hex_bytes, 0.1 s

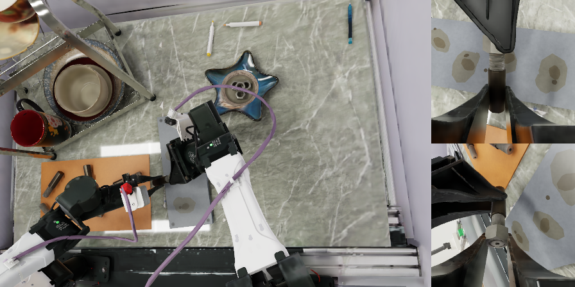R -192 609 -18, -83 52 -20, 42 82 38, 25. L -243 630 -35, 82 49 30, 29 8 -95, 20. Camera 707, -14 98 10, 99 14 0

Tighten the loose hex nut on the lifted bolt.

8008008007FE80392DFFF800800800800800800FFF
